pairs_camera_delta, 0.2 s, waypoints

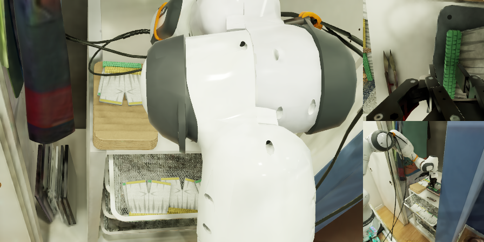R 32 -70 1063, -18 58 80, -18 -81 55, 33. Camera 885, 20 -55 -81

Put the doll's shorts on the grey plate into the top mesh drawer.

position x=-2 y=-4 z=+14 rotation rx=+0.9 ry=-0.7 rz=+1.2 grip=-1
